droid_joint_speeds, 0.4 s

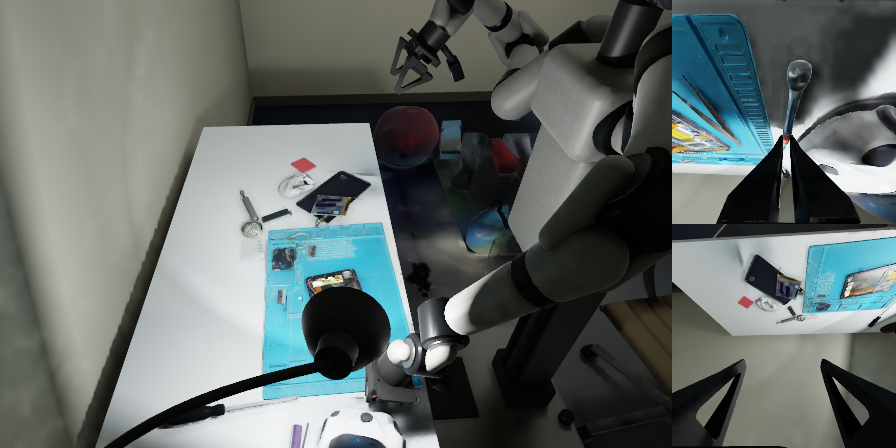R joints 51 81 115 -137 22 -66 -92, 284 -256 353, 58 -1 -81, 3 100 0, 89. L joints -75 50 -115 -83 -64 -9 -13, 379 300 24, 34 0 -94, -3 100 -1, 8. Camera 456 667 762, -3 -74 -67, -100 4 0

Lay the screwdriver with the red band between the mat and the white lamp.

[0.00, 0.00, 0.00, 0.00, 0.00, 0.00, 0.00, 0.01, 0.05, -0.01, 0.00, 0.01, -0.02, 0.04, 0.00, 1.00]
